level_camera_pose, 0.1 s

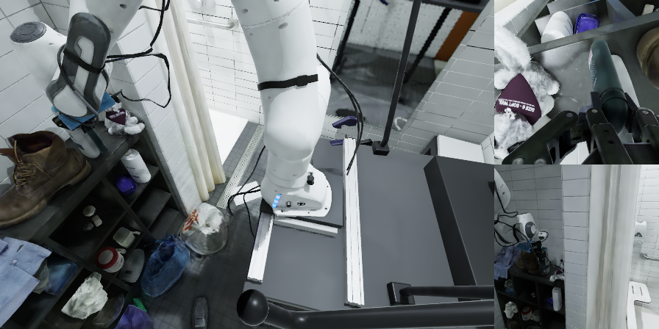R -515 567 585, -20 96 18, -64 1 -77, 25. Camera 997, 0 80 61, 100 0 0
R371642396480596518436501423025

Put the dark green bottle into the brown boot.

R374623392479597514443500418000
